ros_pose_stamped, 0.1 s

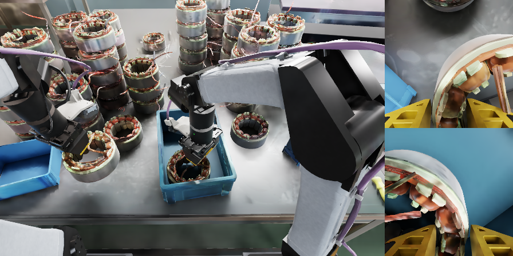R 269 -35 65, 0 0 -100, 75 -66 0, 26. L 246 275 142, 14 -7 -99, -39 -92 1, 27. Camera -77 -14 556, 68 0 -74, -1 -100 -1
right_pose: {position: {x: 0.2691, y: -0.0351, z: 0.0652}, orientation: {x: -0.911, y: -0.412, z: -0.003, w: 0.001}}
right_gripper: {position: 0.0260}
left_pose: {position: {x: 0.2459, y: 0.2748, z: 0.1417}, orientation: {x: 0.977, y: -0.198, z: 0.077, w: 0.019}}
left_gripper: {position: 0.0271}

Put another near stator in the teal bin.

right_pose: {position: {x: 0.2718, y: -0.0329, z: 0.0484}, orientation: {x: -0.913, y: -0.408, z: -0.008, w: 0.003}}
right_gripper: {position: 0.0000}
left_gripper: {position: 0.0000}
